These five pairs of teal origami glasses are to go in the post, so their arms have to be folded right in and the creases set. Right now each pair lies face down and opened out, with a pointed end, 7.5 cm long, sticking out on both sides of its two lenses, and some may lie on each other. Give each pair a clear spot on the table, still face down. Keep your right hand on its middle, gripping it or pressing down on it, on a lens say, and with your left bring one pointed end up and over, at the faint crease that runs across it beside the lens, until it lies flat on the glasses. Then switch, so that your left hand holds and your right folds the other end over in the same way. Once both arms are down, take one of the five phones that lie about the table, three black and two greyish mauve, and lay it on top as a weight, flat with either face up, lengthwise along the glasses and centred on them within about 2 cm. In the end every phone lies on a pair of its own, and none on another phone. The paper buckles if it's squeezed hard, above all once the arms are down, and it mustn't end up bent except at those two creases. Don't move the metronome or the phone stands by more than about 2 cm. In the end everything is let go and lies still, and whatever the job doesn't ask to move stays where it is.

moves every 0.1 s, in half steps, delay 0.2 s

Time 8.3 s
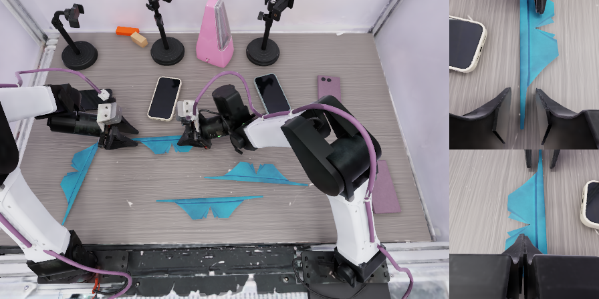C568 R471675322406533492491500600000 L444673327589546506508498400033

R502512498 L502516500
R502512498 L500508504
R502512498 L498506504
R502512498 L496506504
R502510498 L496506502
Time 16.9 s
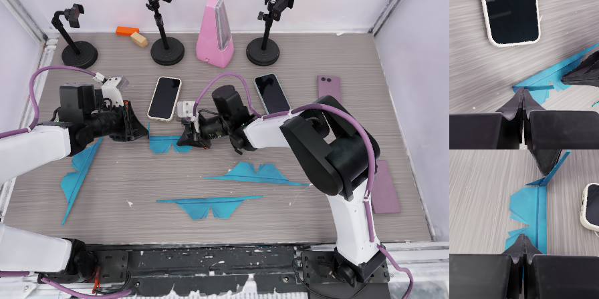C568 R470675322406532491490499600000 L452669332552566554585455473000

R502506498 L509542507496490504500
R502506498 L504536504498492504500
R504506498 L500532504498492502500
R504506498 L498532502496492502500
R502506498 L498532502496492504500
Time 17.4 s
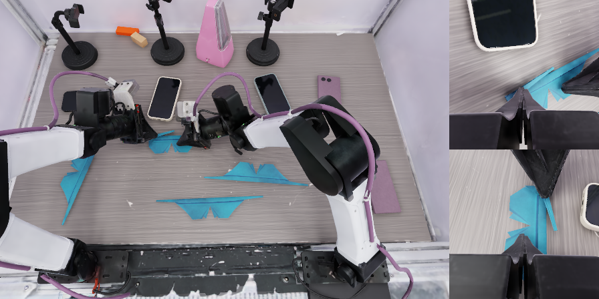C568 R470675322406532491490499600000 L455674333551567554586455474000

R502506498 L495502506502492502500
R502506498 L495472512510492501500
R504506500 L493460513512492501500
R504506498 L504464496512492501500
R502506498 L514480477508492501500
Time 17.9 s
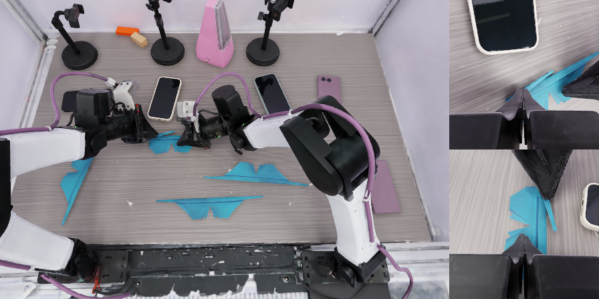C568 R470675322406532491490499600000 L455672334551564557585455473000

R504506498 L524514454498492502500
R504506498 L529534447492494503500
R502506498 L517534469492492503500
R502506498 L505530490494490503500
R502506498 L495520508498488502500
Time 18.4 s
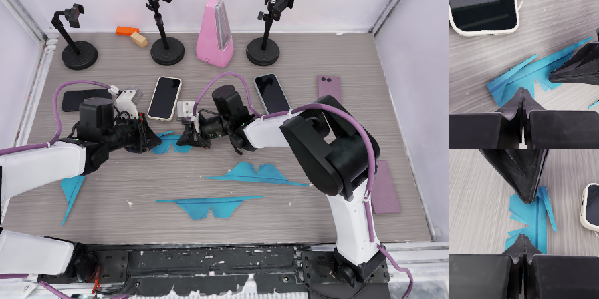C568 R470675322406532491490499600000 L459674324552566554585456472000

R504506498 L493522507496490504500
R504506498 L494528501494492503500
R504506498 L494530499492492503500
R493478509504498504500 L494522501496492504500
R482452518511496511500 L494516501496492504500
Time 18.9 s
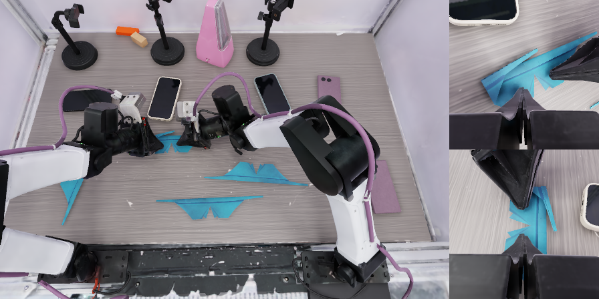C568 R470675322406532491490499600000 L459675325551566555586455474000

R480446520513496513500 L494516499496492504500
R478422524518498518500 L494516499496492504500
R477398526524498520500 L494516499496492504500
R493374529521500514514 L494516499496492504500
R509352535518502506513 L494516499496492504500
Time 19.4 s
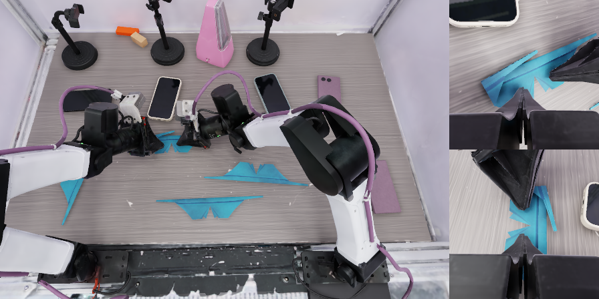C568 R470675322406533491490500600000 L459675325551565556585455474000

R507354535517502508531 L494516499496494504500
R496358540525500514520 L494516497496496504500
R513370549527500515514 L494516495496498504500
R541382558525502510500 L494514495495498506500
R554378567525504508500 L495514493495498506500
